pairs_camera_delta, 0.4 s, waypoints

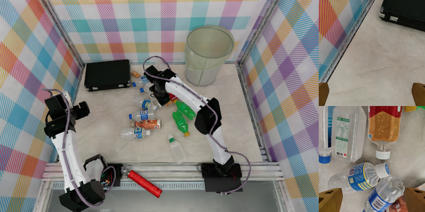R -3 -53 979, -7 24 97, 59 80 -15, 65. L -404 21 826, -27 -20 94, 91 -37 19, 87. Camera 970, -2 -50 -87

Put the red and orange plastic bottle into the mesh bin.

R: position x=+7 y=+11 z=-1 rotation rx=-2.3 ry=+2.9 rz=-0.3 grip=-1 | L: position x=-2 y=-3 z=-1 rotation rx=+0.5 ry=+0.0 rz=+0.3 grip=+1
